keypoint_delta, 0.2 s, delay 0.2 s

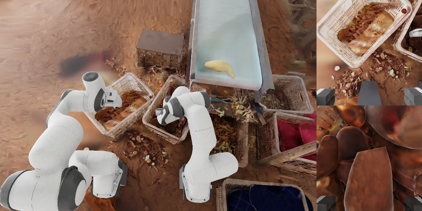R 89 1372 613, 0 100 -1, 100 0 0, 78. L -300 902 461, -1 100 -3, 100 1 -4, 78. Camera 1535, 1 89 46, 100 -1 0

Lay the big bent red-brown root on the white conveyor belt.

R499523506499501501499501505
